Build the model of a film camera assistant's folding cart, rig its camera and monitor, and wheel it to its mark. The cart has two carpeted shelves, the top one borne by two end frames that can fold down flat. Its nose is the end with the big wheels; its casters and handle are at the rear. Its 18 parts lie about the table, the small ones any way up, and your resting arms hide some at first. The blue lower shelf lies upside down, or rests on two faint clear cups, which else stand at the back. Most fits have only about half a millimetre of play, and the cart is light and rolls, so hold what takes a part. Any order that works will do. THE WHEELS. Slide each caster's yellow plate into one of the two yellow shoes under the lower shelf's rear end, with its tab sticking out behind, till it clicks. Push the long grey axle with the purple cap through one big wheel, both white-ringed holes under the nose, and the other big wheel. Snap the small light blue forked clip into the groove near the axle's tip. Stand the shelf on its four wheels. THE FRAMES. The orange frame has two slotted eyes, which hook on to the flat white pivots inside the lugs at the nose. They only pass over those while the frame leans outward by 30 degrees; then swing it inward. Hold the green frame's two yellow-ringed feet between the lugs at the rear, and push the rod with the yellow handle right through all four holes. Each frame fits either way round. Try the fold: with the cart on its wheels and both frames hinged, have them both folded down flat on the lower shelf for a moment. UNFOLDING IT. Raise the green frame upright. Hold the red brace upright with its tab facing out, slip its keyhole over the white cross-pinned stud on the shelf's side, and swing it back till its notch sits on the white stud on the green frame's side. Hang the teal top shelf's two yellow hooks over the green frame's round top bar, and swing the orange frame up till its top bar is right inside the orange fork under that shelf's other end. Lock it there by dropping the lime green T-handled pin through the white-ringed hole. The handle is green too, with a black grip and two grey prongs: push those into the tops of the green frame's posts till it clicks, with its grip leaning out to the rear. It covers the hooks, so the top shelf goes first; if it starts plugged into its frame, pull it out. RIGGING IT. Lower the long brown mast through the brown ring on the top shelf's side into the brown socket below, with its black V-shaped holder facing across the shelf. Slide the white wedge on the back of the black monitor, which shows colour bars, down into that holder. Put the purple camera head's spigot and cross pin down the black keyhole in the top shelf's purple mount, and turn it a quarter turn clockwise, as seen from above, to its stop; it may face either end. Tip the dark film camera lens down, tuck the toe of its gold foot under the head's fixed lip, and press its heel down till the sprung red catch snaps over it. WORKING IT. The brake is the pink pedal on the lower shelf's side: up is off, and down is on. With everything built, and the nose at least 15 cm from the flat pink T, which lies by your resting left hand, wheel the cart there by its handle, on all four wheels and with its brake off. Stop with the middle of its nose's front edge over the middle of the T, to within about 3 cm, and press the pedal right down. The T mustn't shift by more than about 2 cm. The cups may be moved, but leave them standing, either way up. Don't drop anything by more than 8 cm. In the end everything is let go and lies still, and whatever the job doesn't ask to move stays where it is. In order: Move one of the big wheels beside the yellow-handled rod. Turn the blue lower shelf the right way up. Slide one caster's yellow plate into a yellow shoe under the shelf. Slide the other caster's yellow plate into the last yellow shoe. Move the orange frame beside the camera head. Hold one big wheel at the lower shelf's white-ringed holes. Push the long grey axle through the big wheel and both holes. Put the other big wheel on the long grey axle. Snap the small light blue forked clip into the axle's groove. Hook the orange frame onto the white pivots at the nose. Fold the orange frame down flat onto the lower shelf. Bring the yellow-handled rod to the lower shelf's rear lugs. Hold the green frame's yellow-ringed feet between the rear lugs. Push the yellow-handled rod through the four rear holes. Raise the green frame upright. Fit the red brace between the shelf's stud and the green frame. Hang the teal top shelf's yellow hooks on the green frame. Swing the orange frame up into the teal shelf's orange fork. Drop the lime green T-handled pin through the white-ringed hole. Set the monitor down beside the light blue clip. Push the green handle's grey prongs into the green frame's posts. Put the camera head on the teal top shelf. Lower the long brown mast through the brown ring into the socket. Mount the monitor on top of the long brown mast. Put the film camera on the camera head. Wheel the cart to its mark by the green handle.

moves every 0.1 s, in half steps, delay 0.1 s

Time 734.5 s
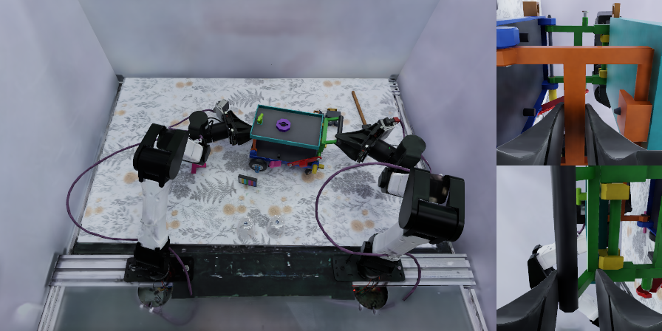C560 R565683379425500566500600500026 L509702401595501530501400501014

R524506480495502502500 L493500506
R524506480495502502500 L492500508
R518506484494502504500 L492500508
R514504488494500504500 L491500507
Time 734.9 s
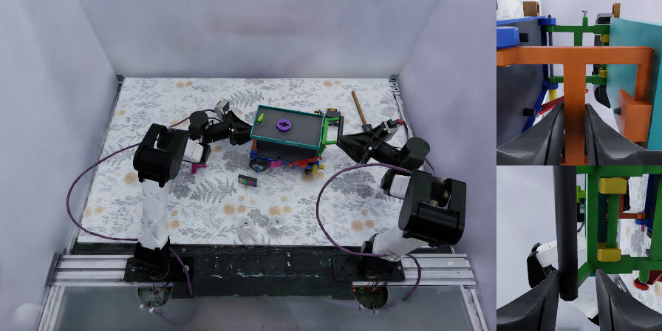C560 R567683377425500566501600500027 L509702400595501530501400501014

R510504491494500504500 L490500509
R510506491494500504500 L490500509
R509506493494500504500 L490500509
R509506493492500503500 L490500509
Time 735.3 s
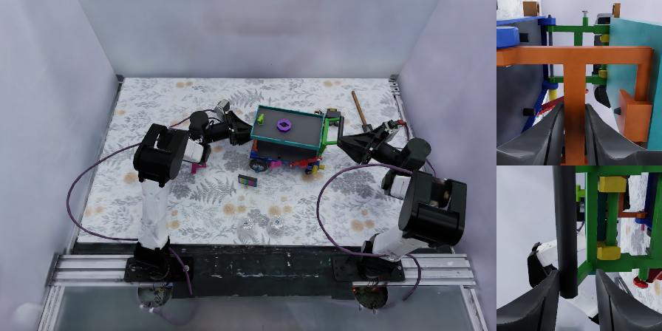C560 R567683376425500566501600500027 L509702400595501530501400501014

R509506493492500503500 L490500509
R508506492494502504500 L490500509
R508504492494502504500 L490500509
R508504492495500502500 L490500509
R509504493494500504500 L490500509
R509504493495502502500 L490500509
R508504492 L490500509
R508504492 L490500509
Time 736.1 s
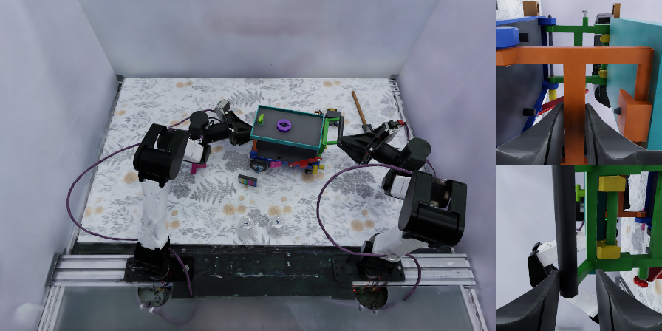C560 R567683376425501566500600499027 L509702400595501530501400501014

R507504494 L490500509
R507504494 L490500509
R509504495 L490500509
R527504503496504498500 L490500509
R544506508497506497500 L490500509
R572506520497508492500 L490500509
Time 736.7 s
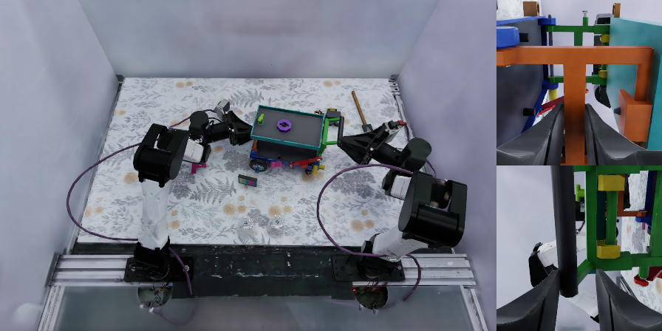C560 R568683376425501566500600499027 L509702400595501530501400501014

R590508533498512488500 L490500509
R584490538506508485500 L490500509
R578470540516504479500 L490500509
R578468540515504476500 L492500508
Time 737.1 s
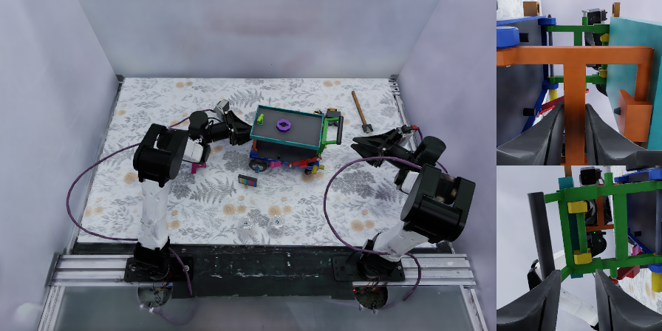C560 R582689381431509571503600491026 L509702400595501530501400501014

R575470537515504476500 L495500507
R565480550511502465540 L498500506
R552490562508496456540 L499500506
R525496572506492446538 L499500506
